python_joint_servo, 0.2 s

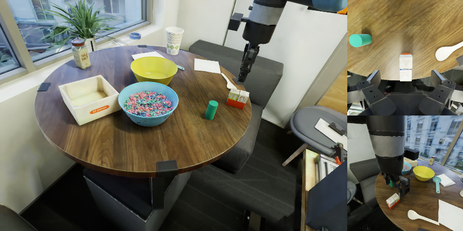R joints -205 -89 124 -124 -90 -37, 443 -59 123, -1 0 -100, 21 -98 0, 85. Camera 352 516 392, 36 -66 -66, -83 -56 10
arm.servo_j([-3.575, -1.559, 2.157, -2.158, -1.573, -0.650])
arm.gripper.move(0.085)

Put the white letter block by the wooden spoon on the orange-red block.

arm.servo_j([-3.573, -1.579, 2.138, -2.125, -1.573, -0.650])
